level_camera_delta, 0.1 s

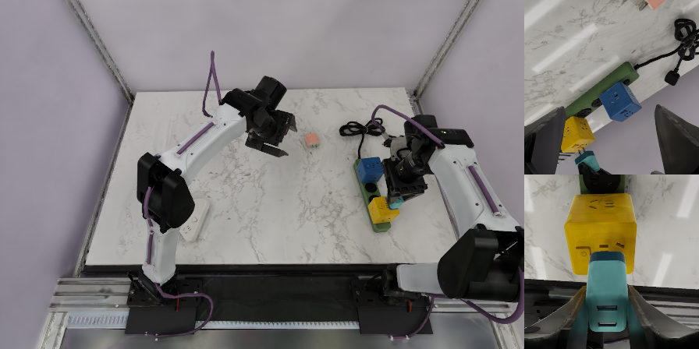R 338 712 332, -2 99 14, 99 0 10, 27. L 53 670 495, 30 90 33, 37 -43 82, 68. Camera 855, -2 87 50, 100 3 0

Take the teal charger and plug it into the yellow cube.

R499500503502499500473 L500500500500500500501
